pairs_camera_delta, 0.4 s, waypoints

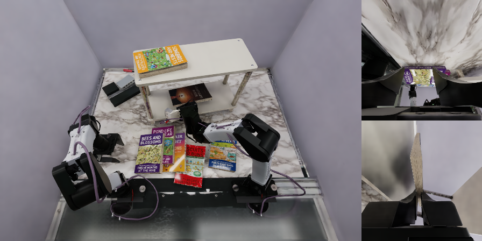R 53 -96 881, -19 -70 69, -8 -69 -72, 9. L -298 154 814, 10 50 86, 5 -86 50, 80. Camera 851, 0 -49 -87

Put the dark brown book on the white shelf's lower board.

R: position x=-3 y=+12 z=+32 rotation rx=-0.4 ry=-0.6 rz=+1.3 grip=+12 | L: position x=+0 y=+0 z=+0 rotation rx=-0.1 ry=+0.0 rz=+0.0
